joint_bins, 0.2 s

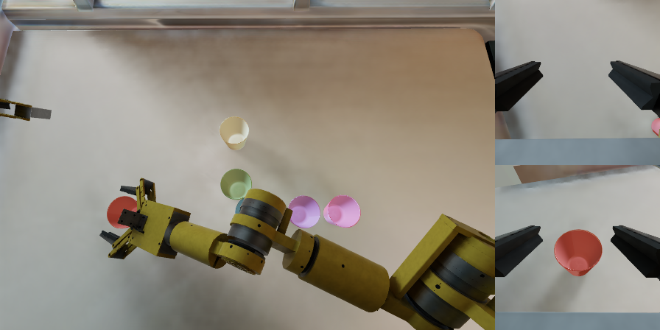R joints -36 106 37 -49 43 43 -12, 389 296 111, 22 79 -57, 96 -28 -1, 90. L joints 17 48 -47 -74 -57 101 -19, 618 505 151, 34 -8 -94, -24 -97 0, 89. Camera 334 -10 703, 26 1 -96, 1 -100 -1

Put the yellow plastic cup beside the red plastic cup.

138 109 126 105 142 143 135 255 128 128 128 128 128 128 128 254
